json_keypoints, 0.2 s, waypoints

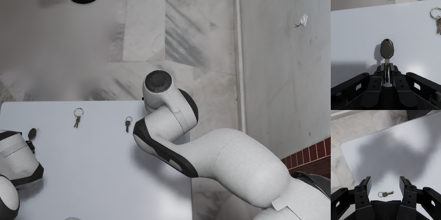R 437 22 190, -1 0 -100, -97 25 1, 50. L 358 530 74, 42 -3 -91, -8 -100 0, 8. Camera 126 -5 1239, 31 1 -95, 3 -100 0
{"right": {"points": [438.4, 22.0, 310.2, 470.9, 13.4, 189.8, 402.9, 31.2, 190.6]}, "left": {"points": [307.6, 533.2, 182.9, 357.4, 515.7, 74.3, 359.5, 543.5, 74.3]}}

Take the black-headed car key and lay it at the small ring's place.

{"right": {"points": [439.4, 22.2, 310.1, 472.1, 13.1, 189.7, 403.9, 31.0, 190.5]}, "left": {"points": [293.4, 537.3, 171.3, 345.1, 525.0, 63.2, 346.1, 545.0, 63.3]}}
